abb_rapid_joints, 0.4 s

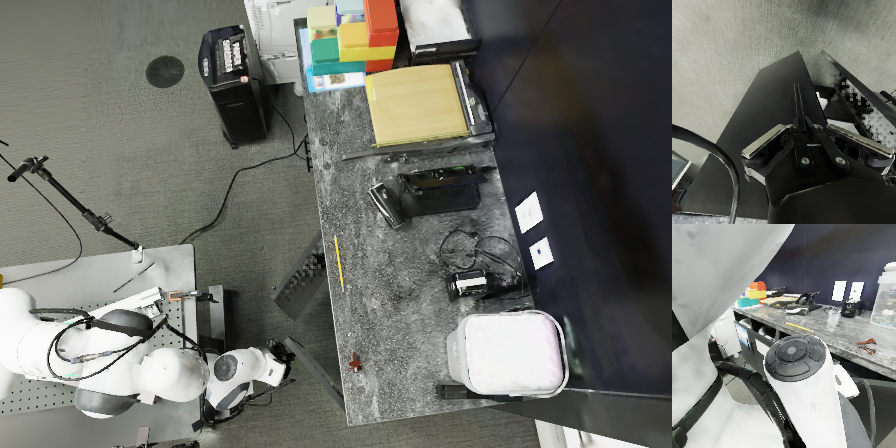R joints -11 60 -8 -109 -53 200 28, 614 -79 -149, 41 5 -91, -23 97 -4, 13. Camera 768 -132 1427, 3 30 -95, 100 -10 0
MoveAbsJ [-10.5,60.0,-8.2,-108.7,-52.9,199.9,27.7], vmax, fine, tool0;
g_MoveTo 13.3;

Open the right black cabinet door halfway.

MoveAbsJ [-12.1,58.7,-9.5,-111.3,-54.8,200.8,27.6], vmax, fine, tool0;
g_MoveTo 0.0;
